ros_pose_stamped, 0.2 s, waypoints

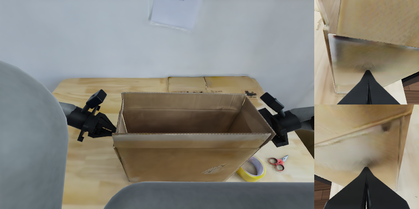R 324 -208 228, -8 87 -49, 97 -4 -24, 0. L 328 179 229, -13 -88 -46, -97 2 24, 0. Base. Camera 66 62 632, 69 -1 -72, 0 -100 1
right_pose: {position: {x: 0.3239, y: -0.2079, z: 0.2282}, orientation: {x: -0.663, y: -0.551, z: -0.287, w: 0.417}}
right_gripper: {position: 0.0000}
left_pose: {position: {x: 0.3279, y: 0.1794, z: 0.2285}, orientation: {x: 0.641, y: -0.566, z: 0.281, w: 0.436}}
left_gripper: {position: 0.0000}
base: {forward: 0.0000, left: 0.0000, turn_left: 0.000}

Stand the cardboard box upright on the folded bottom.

right_pose: {position: {x: 0.3239, y: -0.1959, z: 0.2202}, orientation: {x: -0.654, y: -0.555, z: -0.296, w: 0.421}}
right_gripper: {position: 0.0004}
left_pose: {position: {x: 0.3319, y: 0.1714, z: 0.2205}, orientation: {x: 0.638, y: -0.568, z: 0.287, w: 0.434}}
